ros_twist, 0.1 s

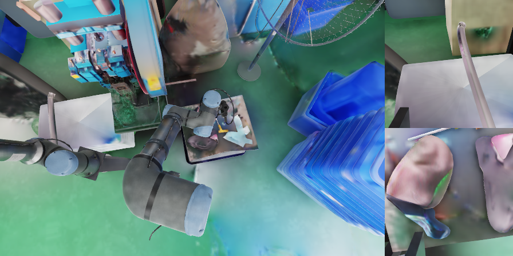R 443 -369 111, 0 0 -100, -94 -35 0, 75. L -227 494 341, 78 29 -55, 34 -94 -1, 87. Camera 160 -364 1118, 19 6 -98, 27 -96 0

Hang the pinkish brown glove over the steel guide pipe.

right_twist: {linear: {x: 0.058, y: 0.046, z: -0.306}, angular: {x: 0.00, y: 0.01, z: -0.15}}
right_gripper: {position: 0.061}
left_twist: {linear: {x: -0.102, y: -0.163, z: -0.253}, angular: {x: 0.33, y: -0.59, z: 0.31}}
left_gripper: {position: 0.087}
